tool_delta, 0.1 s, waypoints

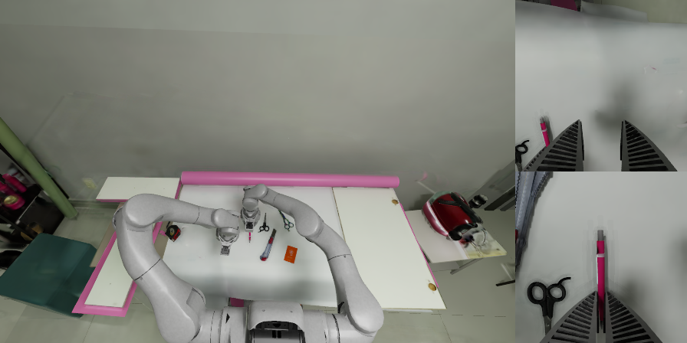R -12 1202 652, 0 99 12, -100 -1 3, 8. L -127 1105 525, -13 95 27, -99 -15 5, 53. Camera 1227, 2 75 66, 100 -2 0

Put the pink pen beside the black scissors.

R501498502501500499492 L500500500500500500501
